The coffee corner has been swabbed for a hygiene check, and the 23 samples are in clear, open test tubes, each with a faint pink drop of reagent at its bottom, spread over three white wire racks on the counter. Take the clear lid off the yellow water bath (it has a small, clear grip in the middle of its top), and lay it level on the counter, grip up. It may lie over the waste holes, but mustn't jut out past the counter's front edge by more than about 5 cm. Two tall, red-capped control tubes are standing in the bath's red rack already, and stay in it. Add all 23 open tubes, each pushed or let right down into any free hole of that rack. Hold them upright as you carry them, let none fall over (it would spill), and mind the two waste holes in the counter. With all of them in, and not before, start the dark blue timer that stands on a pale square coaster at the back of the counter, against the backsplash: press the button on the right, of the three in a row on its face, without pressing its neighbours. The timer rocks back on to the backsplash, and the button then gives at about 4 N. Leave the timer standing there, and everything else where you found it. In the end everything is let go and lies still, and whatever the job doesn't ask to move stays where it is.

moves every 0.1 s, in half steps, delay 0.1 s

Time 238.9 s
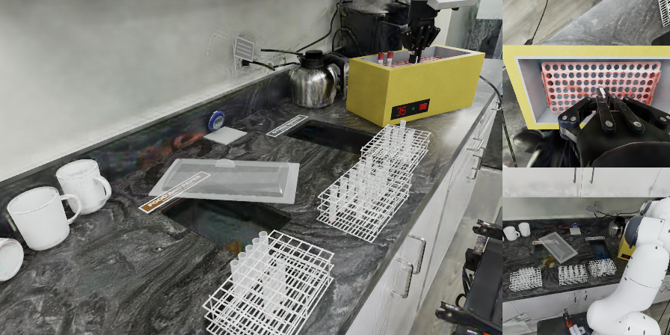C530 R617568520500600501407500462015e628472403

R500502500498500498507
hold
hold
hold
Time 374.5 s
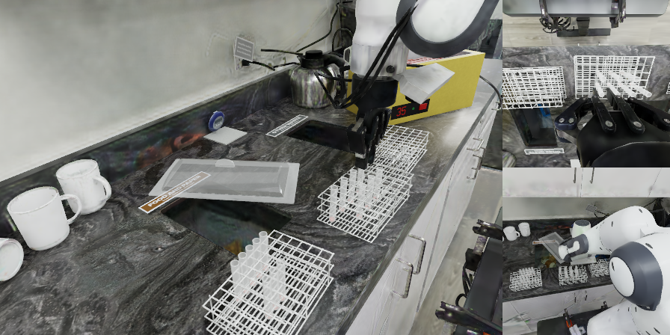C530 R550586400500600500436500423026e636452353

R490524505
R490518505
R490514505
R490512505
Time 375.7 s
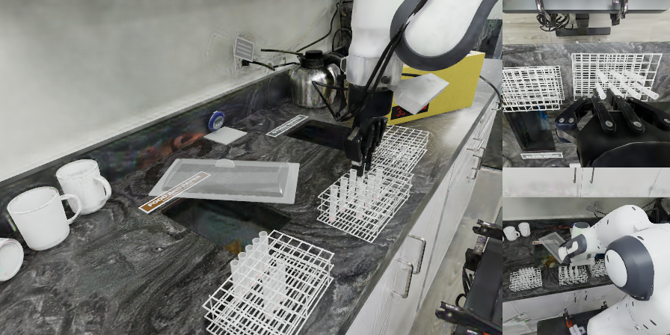C530 R549590400500600500435500424026e632452355

hold
hold
hold
R502498500500502498473
R502498500500502498473
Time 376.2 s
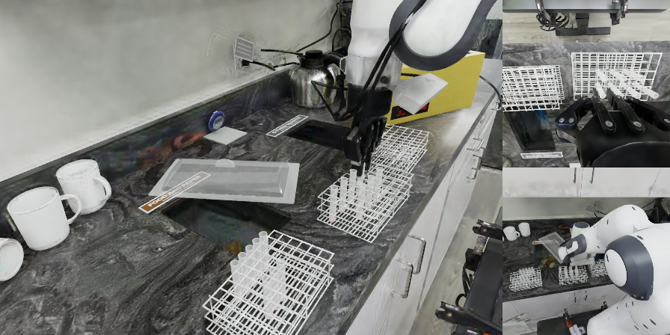C530 R549590400500600500435500424025e632452355

R502498500500500498477
R504500500500500498486
R504500500500500498488
R504500500500500498488
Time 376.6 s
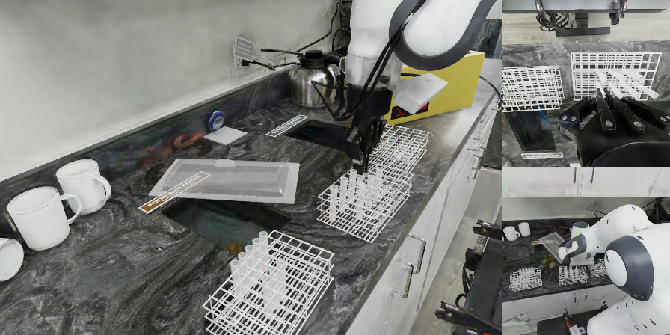C530 R549590400500600500435500424011e632452355

R502500500500500500488
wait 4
R502480502
R504462504
R504442504
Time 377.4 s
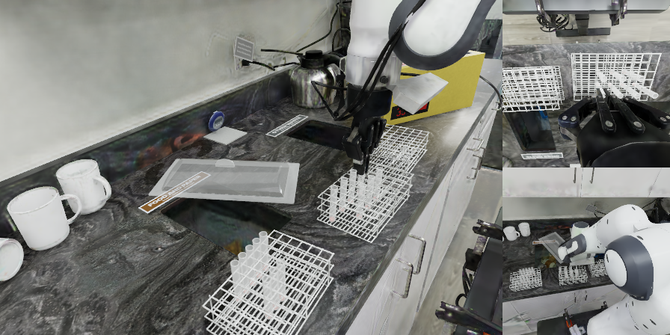C530 R549589400501600500435500424011e632452355

R504426504
R506418502
R508416501
R508416499
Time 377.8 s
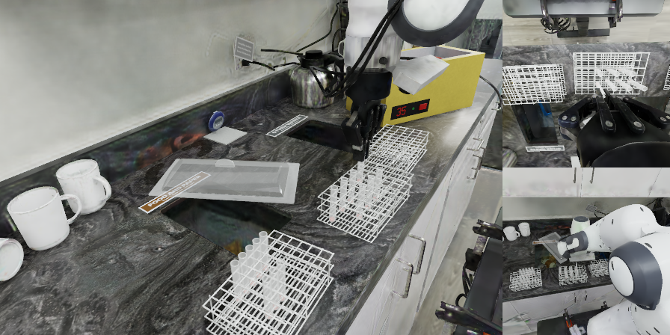C530 R548581400501600500435500424011e636452352

R508416499
R512394505
R515374511
R540376555500510502490
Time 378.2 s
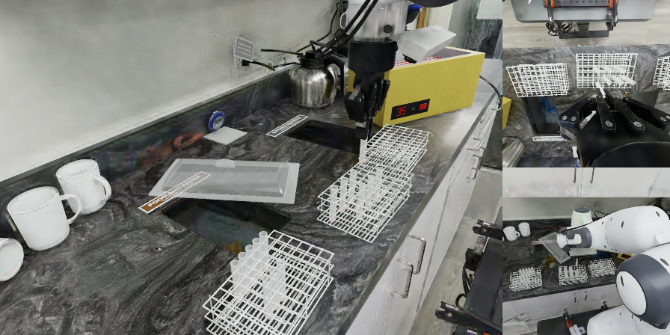C530 R549569400501600500435501424011e643452348

R565390597500518502490
R588418636500524502490
R600440653500524502490
R600454655498522502490
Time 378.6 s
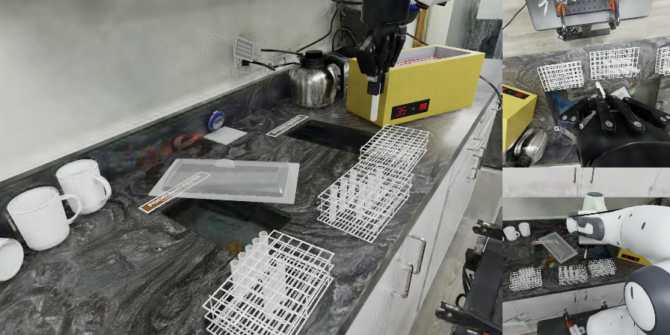C530 R557553415501600501427501432011e649452345

R598458655498520502490
R592460656498514500490
R588462658498510500490
R586464662496506500490
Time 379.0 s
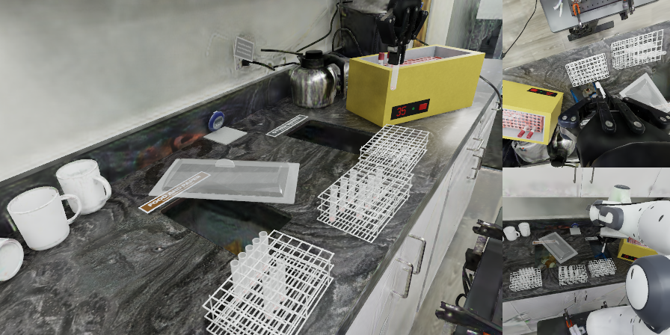C530 R574546438500600502418501442011e649452347

R584466664496504500490
R587470668496502498490
R585474670496502498490
R585482672496506498490
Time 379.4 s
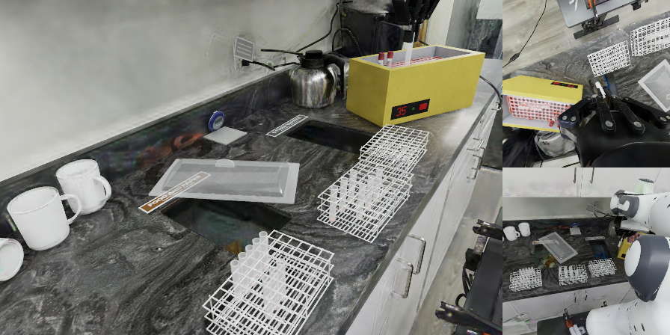C530 R589540461500600501415501448011e645452356

R583488674496508500490
R581494676496510502490
R581498678496512502490
R577498677496512502490
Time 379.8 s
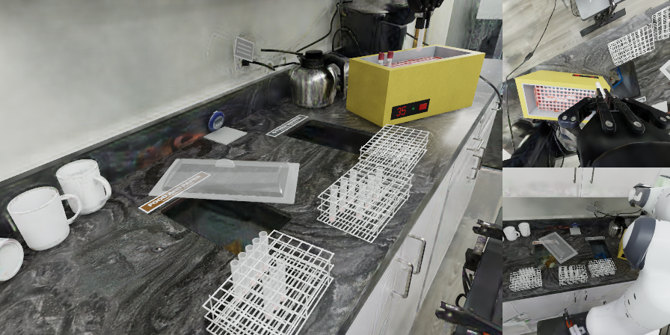C530 R604537485501600501411502455011e638454369

R575500675498512502490
R559522652498508502490
R548544631498504502490
R525564588
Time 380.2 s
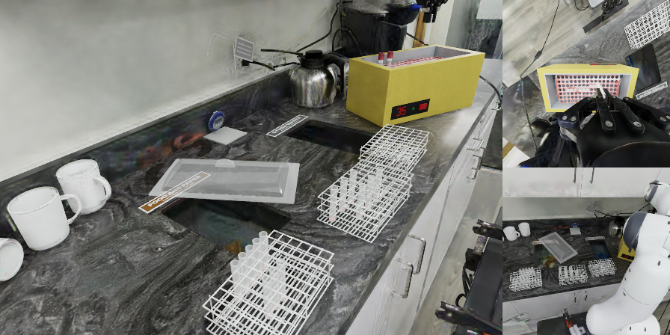C530 R617539506501600500407501463011e631461386

R508572558
R497562534
R492548527504494504490
R494532523506494506490
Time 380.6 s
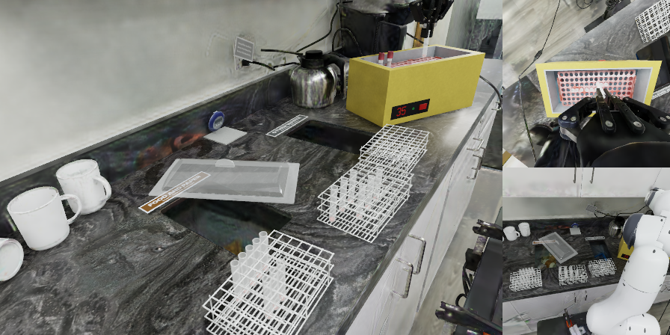C530 R620550513503600497406502465011e628467395

R493524517506494506490
R495520512506494506490
R495520510505494508490
R495518508505494508490
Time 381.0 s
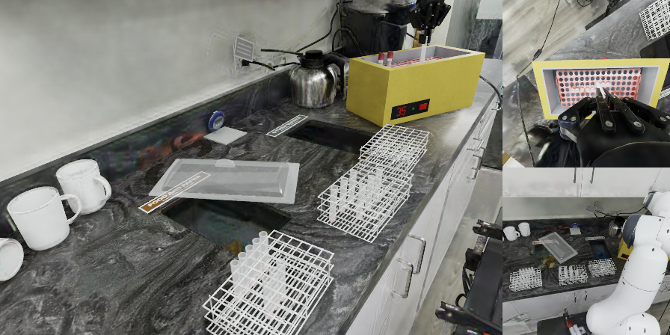C530 R620553514503600498406502465011e627468397

R495516508505494508490
R495510510504494506490
R497508508506494506490
R495504510506494506490
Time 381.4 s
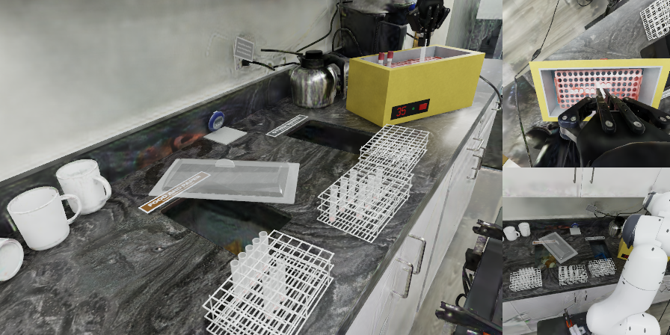C530 R619555514503600497406502465011e627468397

R495504508506494506490
R495504508504494506490
R494504506504494506490
R496502504504496506490
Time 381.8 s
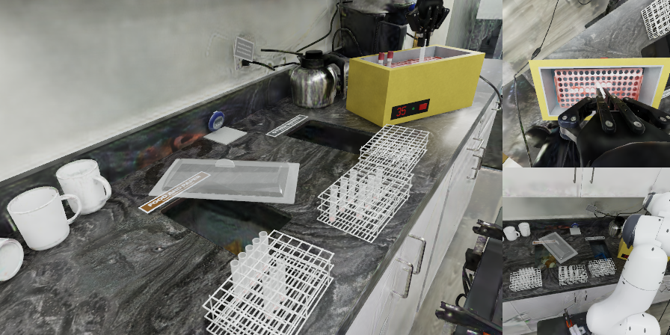C530 R619555515502600498407502464011e627468397

hold
hold
R502496498
R500496496
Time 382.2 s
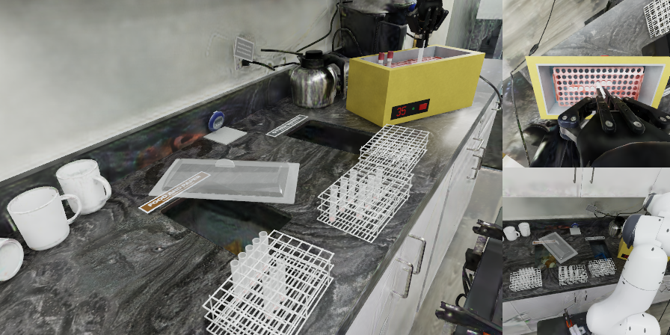C530 R619556516501600500407500462011e627468397

R500496496
R498496496
R498496496
R498498496
hold
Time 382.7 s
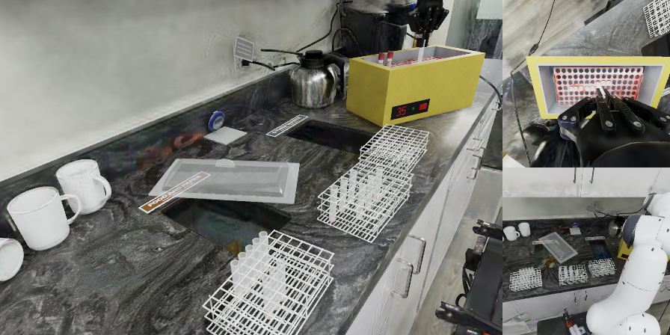C530 R619556516500600500407500462011e627468397

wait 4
R500502504
R500502504
R500506504
R500510504
R500512504
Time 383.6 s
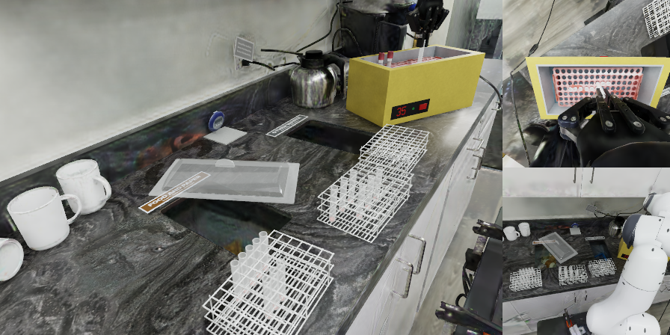C530 R619556515500600500407500462011e627468397

R498514504
R498516504
R498518504
R498522506
